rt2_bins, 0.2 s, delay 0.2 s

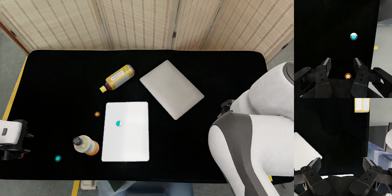R 325 -247 297, -1 1 -100, -100 1 1, 85. L 289 460 175, 2 -1 -100, -100 -6 -2, 47. Camera 183 -19 852, 41 3 -91, 3 -100 -2

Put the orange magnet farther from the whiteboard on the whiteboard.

0 128 128 128 128 128 128 0 124 146 114 128 128 128 114
